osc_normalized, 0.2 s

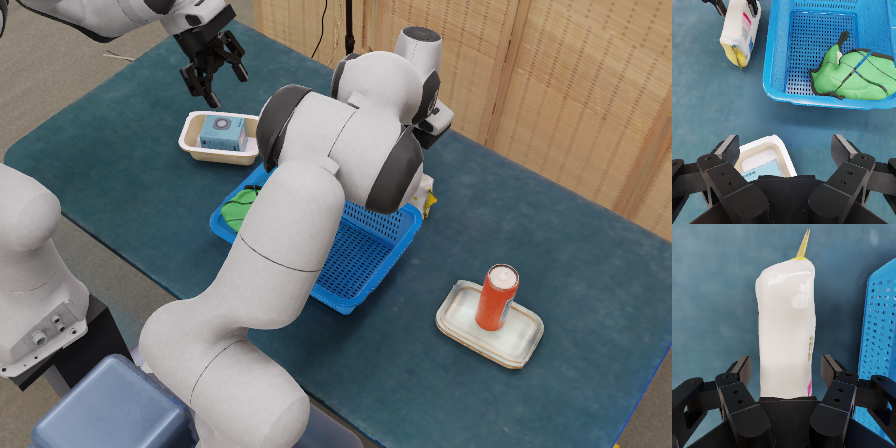R 639 -99 78, -13 1 -99, -99 -3 12, 66. L 490 206 235, 6 -48 -87, -99 -13 0, 85. Camera -243 -624 1204, 49 38 -79, 61 -79 0

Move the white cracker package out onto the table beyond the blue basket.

[0.015, -0.002, 0.142, 0.000, 0.000, 0.000, -0.55, 0.000, 0.000, 0.000, 0.000, 0.000, 0.000, -1.00]
